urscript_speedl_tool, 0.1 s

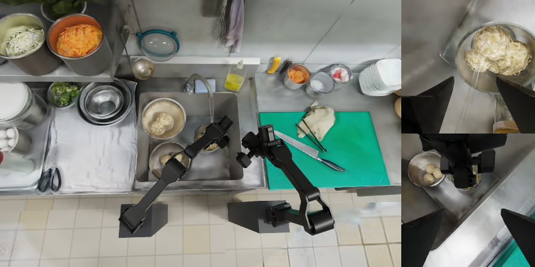R 259 1019 258, -34 89 31, 69 1 73, 86. L 131 1207 383, 5 94 34, -73 26 -63, 65. Camera 1403, 5 95 30, 100 -5 0

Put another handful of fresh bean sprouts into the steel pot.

speedl(in_tool([0.000, 0.000, 0.000, 0.00, 0.00, 0.00]), a=5) # right
rq_move(0) # right
speedl(in_tool([-0.177, 0.035, -0.168, -0.11, 0.02, -1.15]), a=5) # left
rq_move(63) # left
